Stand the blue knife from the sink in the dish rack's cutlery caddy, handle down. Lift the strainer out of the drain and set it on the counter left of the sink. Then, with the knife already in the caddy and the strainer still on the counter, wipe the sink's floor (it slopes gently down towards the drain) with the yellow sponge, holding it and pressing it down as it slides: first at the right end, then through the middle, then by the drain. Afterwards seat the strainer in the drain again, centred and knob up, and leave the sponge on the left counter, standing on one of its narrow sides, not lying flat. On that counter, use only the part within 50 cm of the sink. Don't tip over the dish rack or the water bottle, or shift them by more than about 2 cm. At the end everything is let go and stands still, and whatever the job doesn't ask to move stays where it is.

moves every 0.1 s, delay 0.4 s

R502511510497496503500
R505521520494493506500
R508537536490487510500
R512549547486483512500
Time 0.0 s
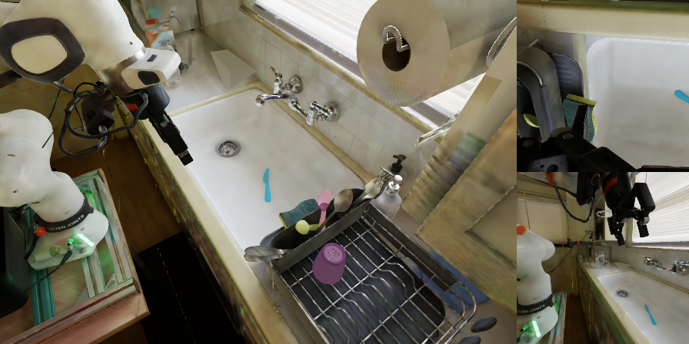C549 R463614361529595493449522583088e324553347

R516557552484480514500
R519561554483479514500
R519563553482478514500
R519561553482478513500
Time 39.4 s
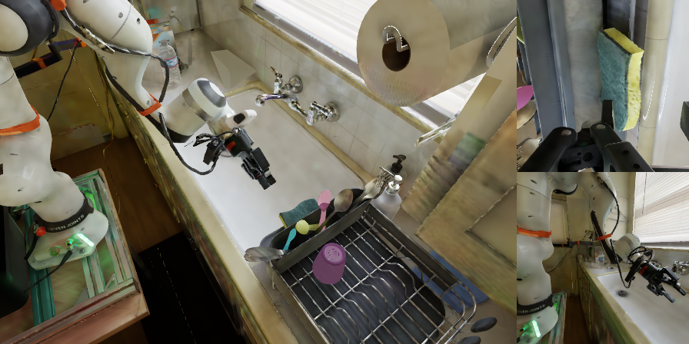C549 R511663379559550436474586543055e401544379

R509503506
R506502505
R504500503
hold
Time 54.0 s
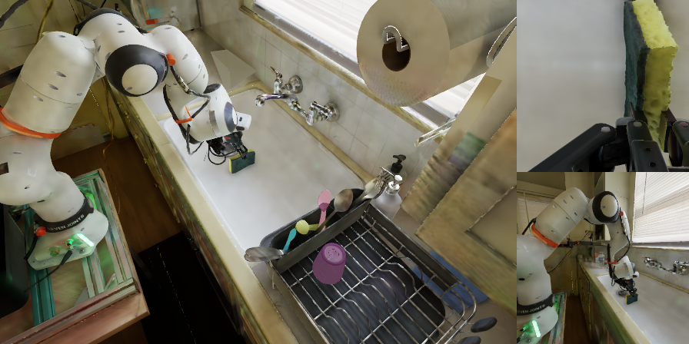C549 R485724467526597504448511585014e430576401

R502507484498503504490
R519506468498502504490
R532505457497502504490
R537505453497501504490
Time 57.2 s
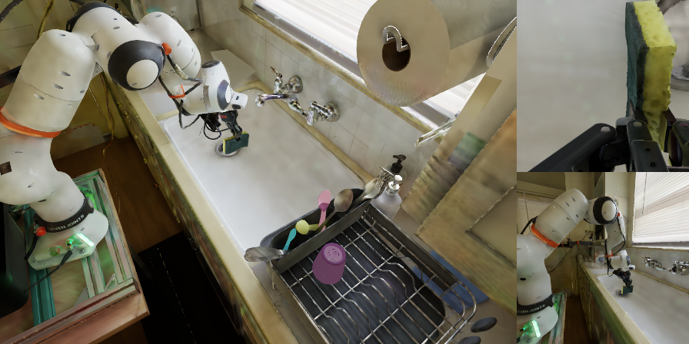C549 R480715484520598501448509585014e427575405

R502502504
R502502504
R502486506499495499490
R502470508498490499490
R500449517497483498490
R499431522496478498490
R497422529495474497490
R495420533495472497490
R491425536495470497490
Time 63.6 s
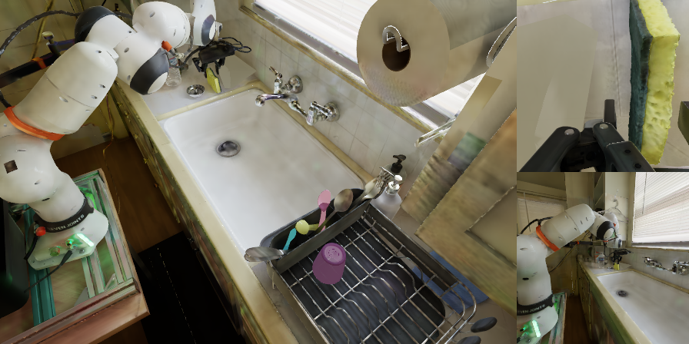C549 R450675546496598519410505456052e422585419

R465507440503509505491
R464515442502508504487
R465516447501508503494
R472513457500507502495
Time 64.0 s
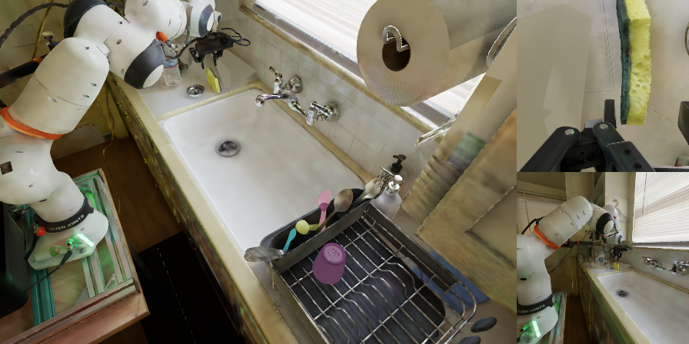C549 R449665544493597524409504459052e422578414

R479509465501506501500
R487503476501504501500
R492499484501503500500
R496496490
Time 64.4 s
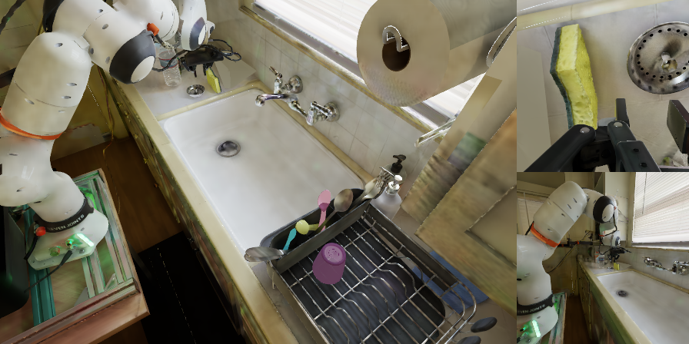C549 R439668530490596527406500466036e422567402

R497496494
R497496495
R497496496
R498496495
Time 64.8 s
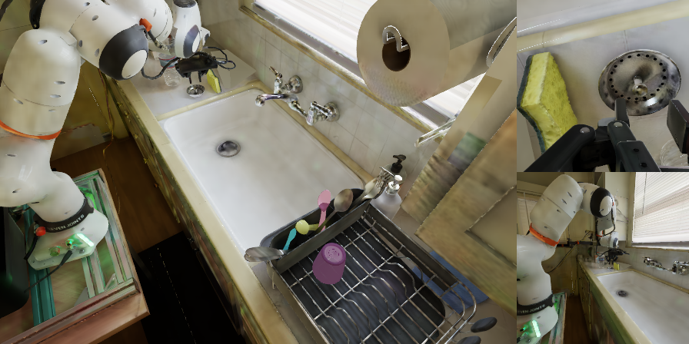C549 R436671524489596527405499468036e421564399

R499497496
R499498498
hold
hold
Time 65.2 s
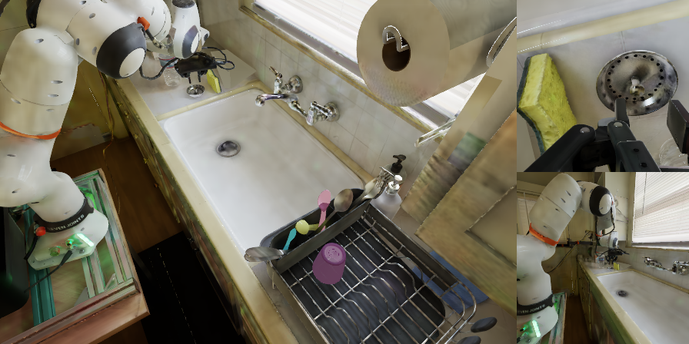C549 R435670524490595528405499469036e420563398

hold
hold
hold
hold
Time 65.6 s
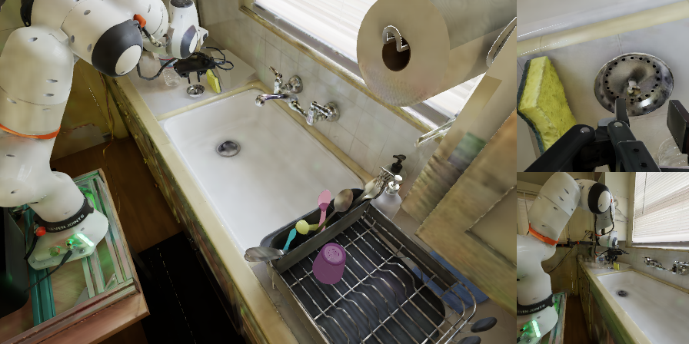C549 R435669523490595528405499470036e419561397

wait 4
R499511508
R497519513
R497522514
R498525516500500500495
R501525515500500500495
R503523514
R504521513
R504518511
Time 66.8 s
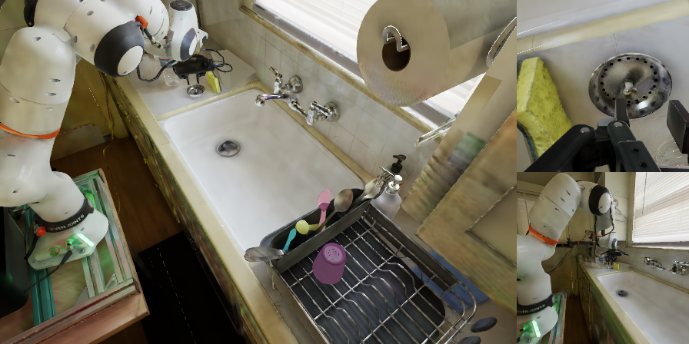C549 R433673524489595528405498470035e419563399

R504517510
R504513509
R504513508
R504513508
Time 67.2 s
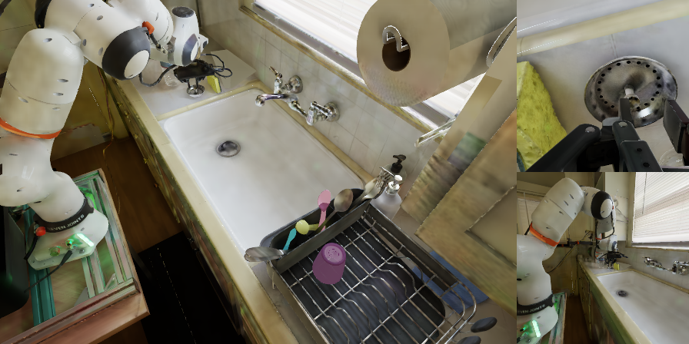C549 R432677526488595528405497470030e421565401

R505513507
R504513507
R504511507
R504509507
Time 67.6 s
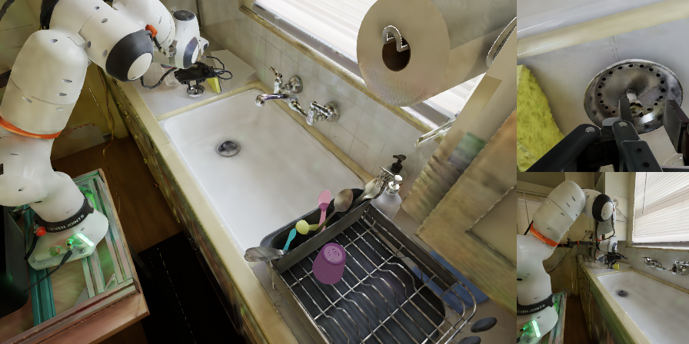C549 R432680526488595529405497470030e422567403

R504508507
R504507506
R504507506
R503506505
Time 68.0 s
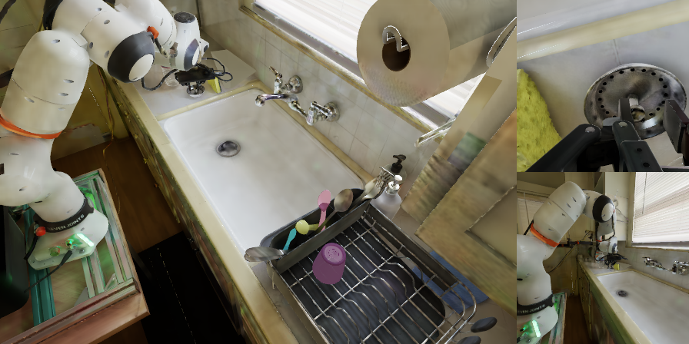C549 R432682527488595529405497470030e422568404

R502505504
R502503503
R501501501
hold
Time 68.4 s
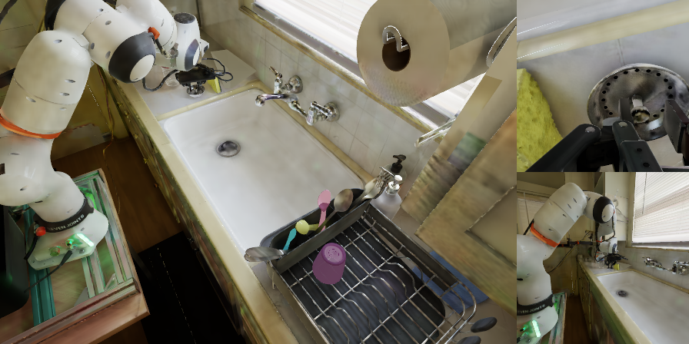C549 R433683528489595528405498470030e422569404

R500498499
R500498498
R500499498
R499499498
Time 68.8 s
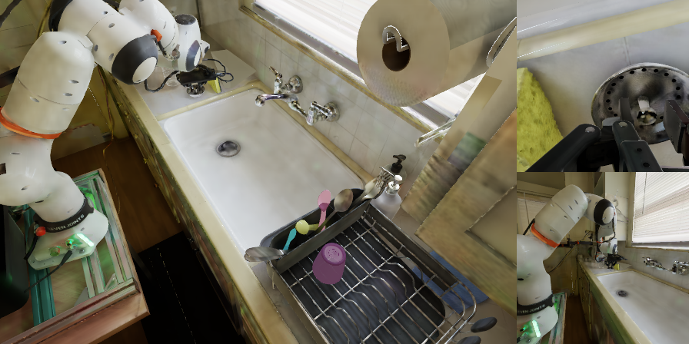C549 R433684529490595528405499470030e423570405

R499499498
R499499498
R499499498
R499499498
R499499498500500500469
R499499498500500500469
R499499498500500500472
R499499498500500500482
R499499498500500500487
R499499498500500500487
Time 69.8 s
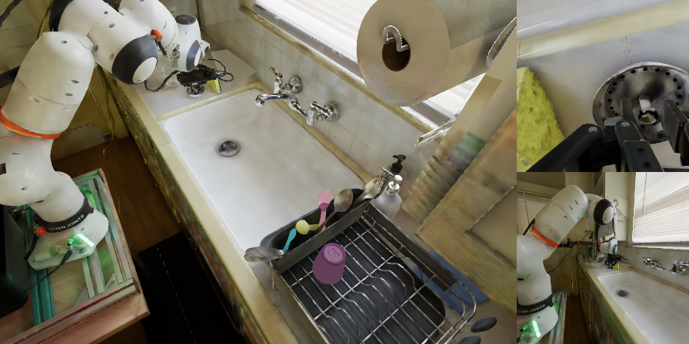C549 R433684529490595529405499470022e423570405

R499499498500500500487
R500499498
R500499498
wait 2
R501484499
R501468500
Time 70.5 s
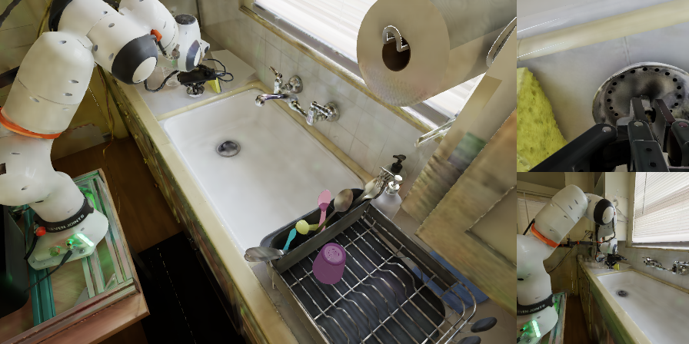C549 R433684529490595528405499470013e423570405

R505458496500502500490
R508455489
R519467475498503500490
R529480464497504500490
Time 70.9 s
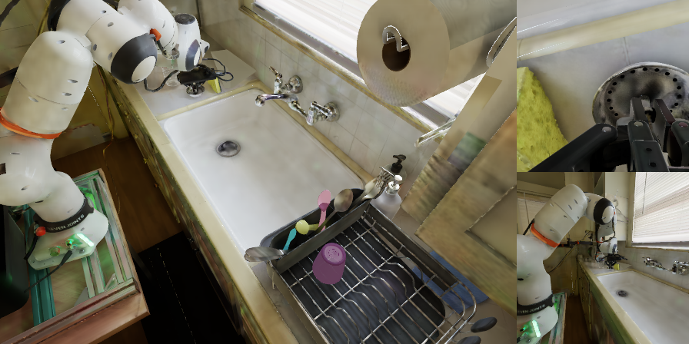C549 R433683529490595529405499470013e422569405

R541497452497504501490
R549509444497504501490
R551519442498504502490
R550523444500504502490
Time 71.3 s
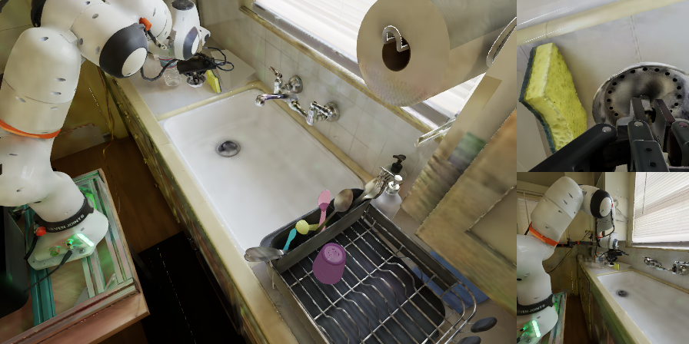C549 R436672528492595531404500473013e420564401

R542533453501504501490
R535542461502504501490
R525556474502503501490
R517568484502502501490
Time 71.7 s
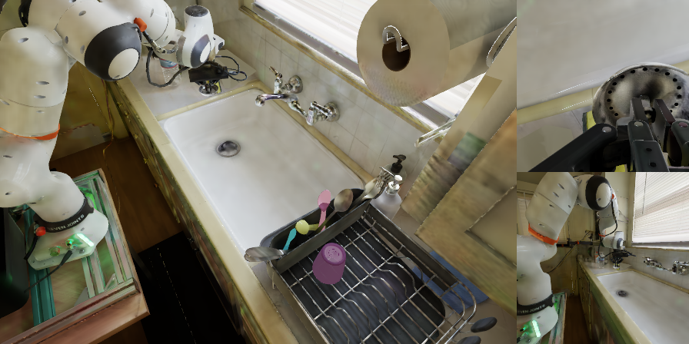C549 R453673511494596528402500481013e421560392

R511578493
R507586499502500501490
R504588503502501501490
R503589506
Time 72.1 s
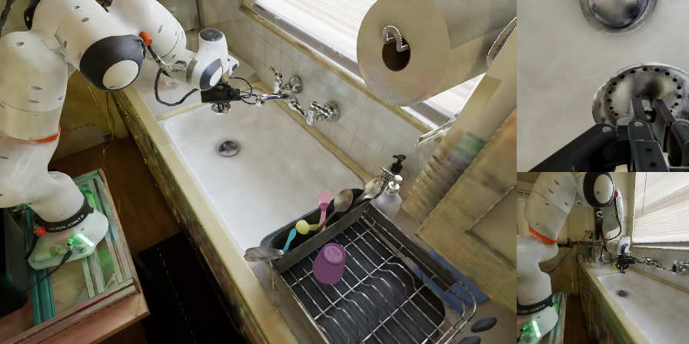C549 R464685496496596528401499488013e425562387

R504580510501502500490
R505572513
R505559515
R505549515
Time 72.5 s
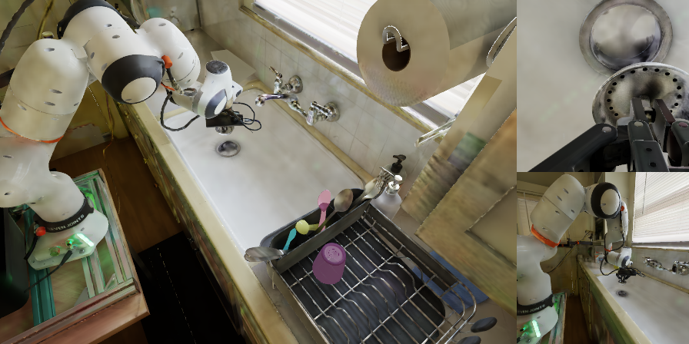C549 R466707490496596529400499490013e432572391

R505541515
R505535513
R504531512
R503528511
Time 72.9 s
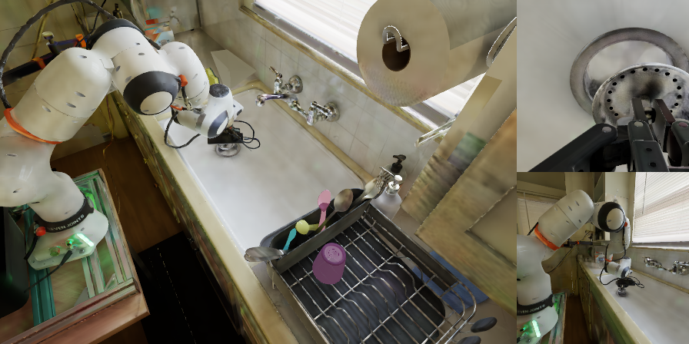C549 R466725489496595530400498492013e436583397

R502525510
R502522510
R502519509
R501518508
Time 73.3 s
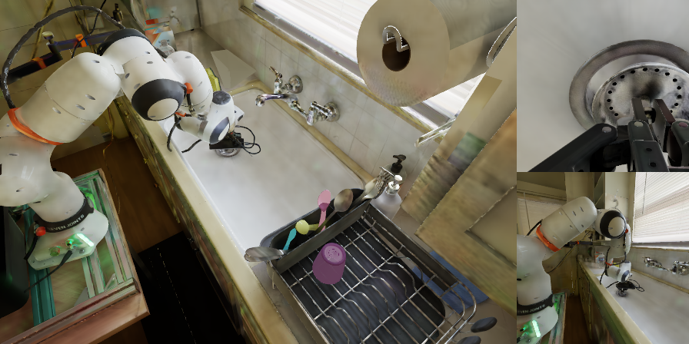C549 R467732490496595530400498493013e438589400

R501517507
R500516507
R500516507
R500516507
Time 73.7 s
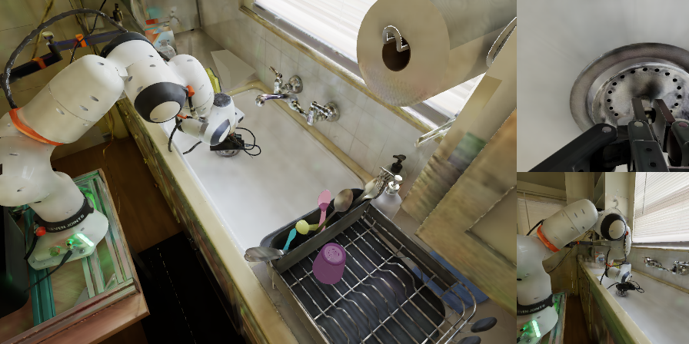C549 R467734491496595530400498493013e438591401

R500514507
R500510505
R501505503
R502501501
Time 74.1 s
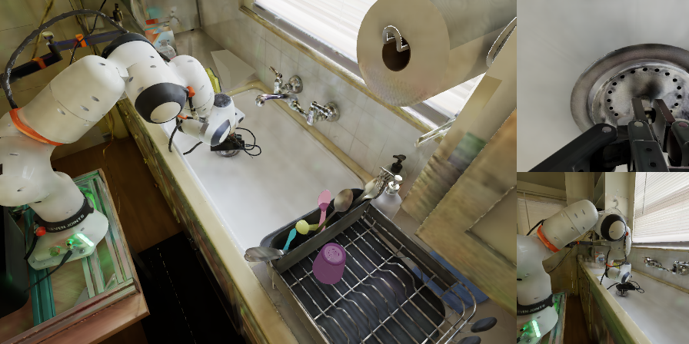C549 R467735491496595530400499492013e438592401

R500501498
R499501497
R499501497
R499501497
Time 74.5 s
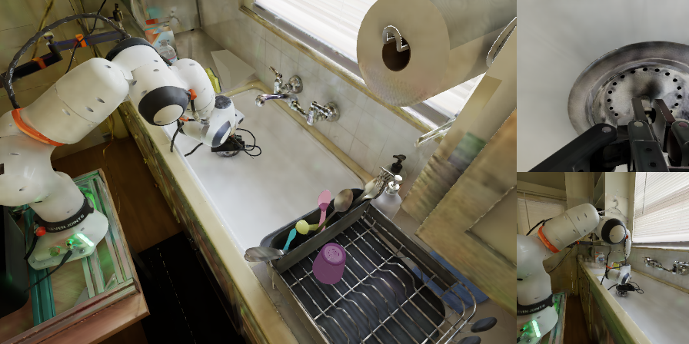C549 R467738493497595530400499491013e438595403

R499501497
R499501497
R499501497
R499501497
R499501497
R498501495
R497501492
R497501492
R497501492
R497501492499500501519
R497501492499500501519
R497501492499500501519
R498498497501500500511
R499494502
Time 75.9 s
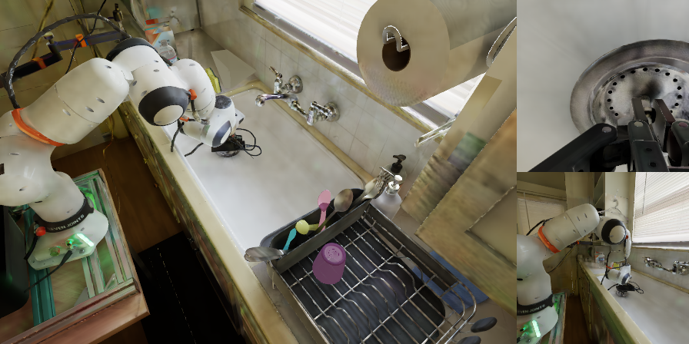C549 R468738494497595530400499492013e438595403

R499494503
R499494503
R499494503
R499494503
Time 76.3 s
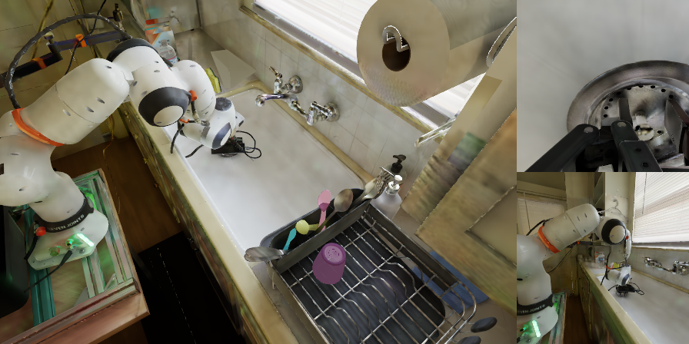C549 R467740491496596529400498492032e439595403

R499494502
R500495502
R500495501
R502480501
R502466501
R503451493
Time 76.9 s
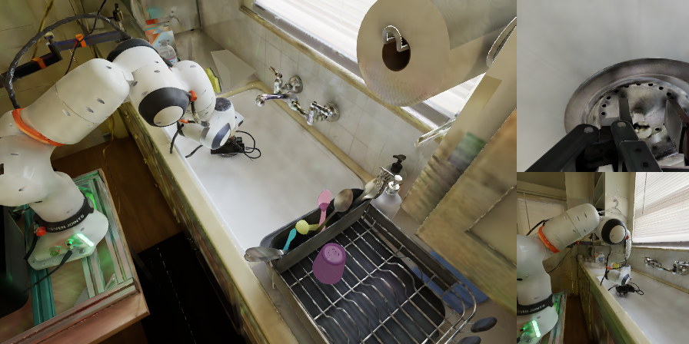C549 R467739491496595530400498492032e439595402

R502441483
R500446476497500501540
R499453472496500501540
R497466475496500501540
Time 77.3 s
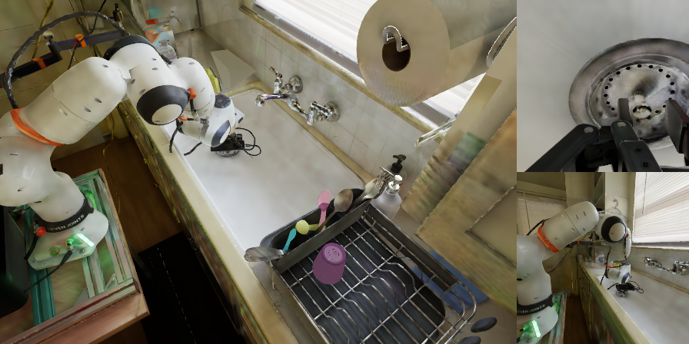C549 R467734493497595532400499492032e438591400

R495475481496499502540
R495486488497499502534
R496493493498499502526
R498498497498499502516
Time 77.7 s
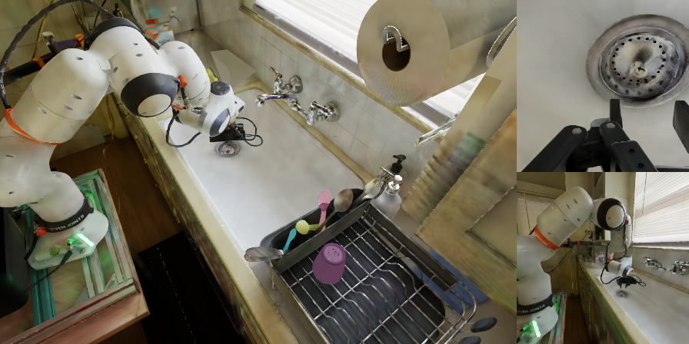C549 R469718489498594533400501493049e436580393

R499501498498499502507
hold
hold
R502499501
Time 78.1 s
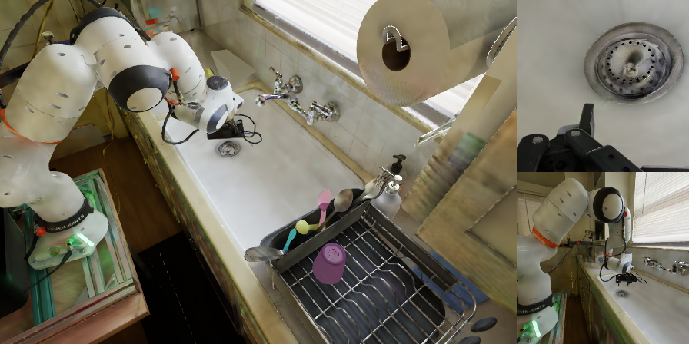C549 R468713486498595532400500492080e434575390

R503499502
R504499502
R504499502
R503500502
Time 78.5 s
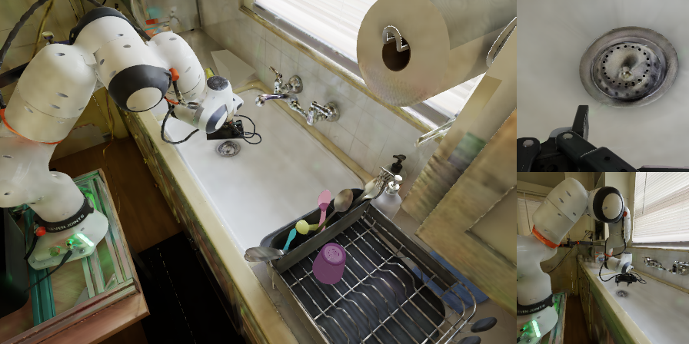C549 R467714485496595530400499492088e434574390

hold
hold
R499502501
R499502501
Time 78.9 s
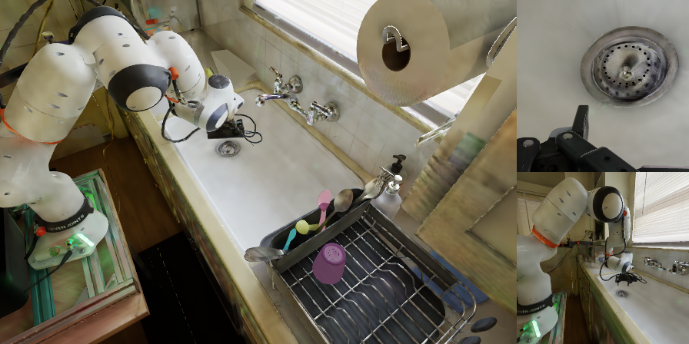C549 R468713485496595530400498491088e434574390

R499502501
R499502501
R499502501
R499502501
R499502501
R499502501
R499502501
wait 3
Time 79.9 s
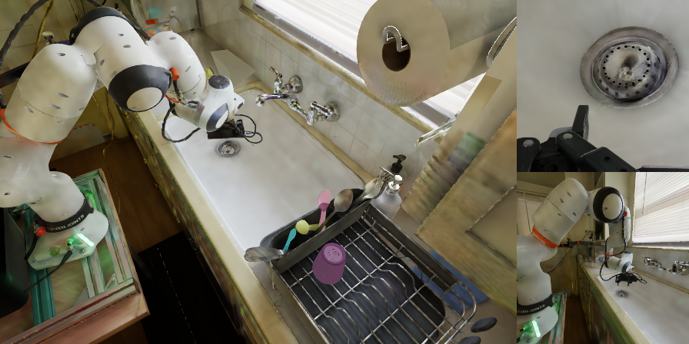C549 R468713485496595530400498491088e434574390

done
